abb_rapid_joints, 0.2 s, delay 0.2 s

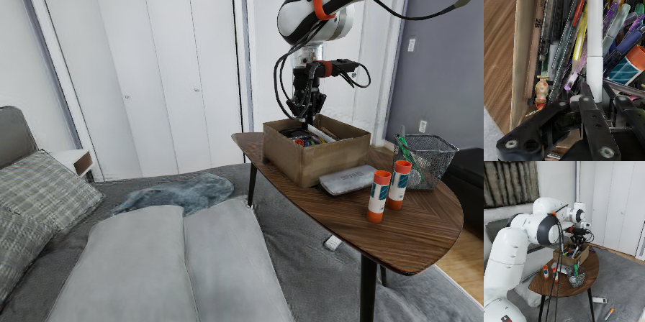R joints 1 29 5 -78 -4 103 -2, 684 60 97, -9 -2 -100, -18 98 0, 15. Camera 34 463 335, 87 -25 -42, -31 -95 -6
MoveAbsJ [1.4,28.7,5.3,-77.7,-3.9,103.1,-1.5], vmax, fine, tool0;
g_MoveTo 15.5;

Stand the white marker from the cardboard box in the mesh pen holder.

MoveAbsJ [-2.5,15.0,6.1,-88.8,2.8,109.6,-9.4], vmax, fine, tool0;
g_MoveTo 0.0;
